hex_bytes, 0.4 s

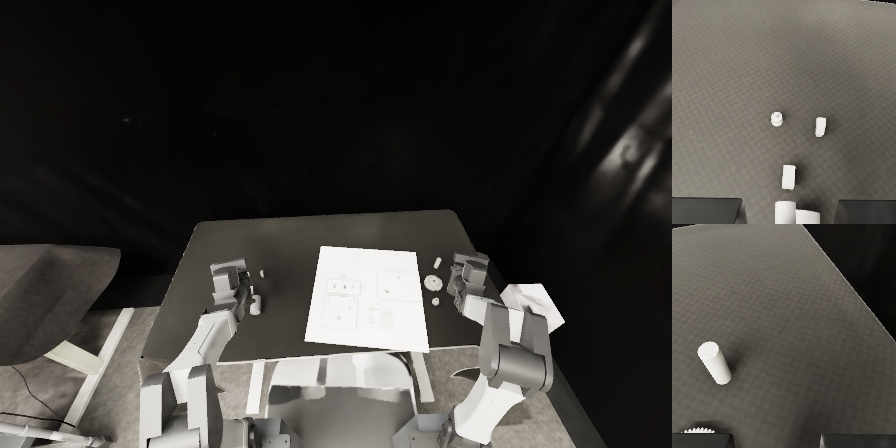R 402 837 504, 23 57 79, 96 0 -28, 10. L -307 778 437, -18 63 76, 97 0 23, 12. Camera 865, -1 72 70, 100 2 0

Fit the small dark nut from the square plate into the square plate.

800800800800800800FFF7B7A686FC7A67CE855FFF
